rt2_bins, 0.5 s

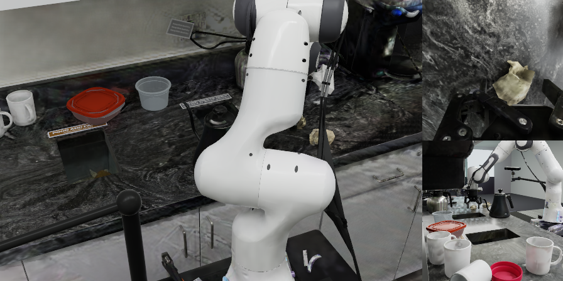R 503 -387 8, -1 0 -100, -84 55 0, 88. Camera -609 353 864, 76 -31 -58, -38 -92 0

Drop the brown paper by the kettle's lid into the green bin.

0 128 128 128 128 128 128 0
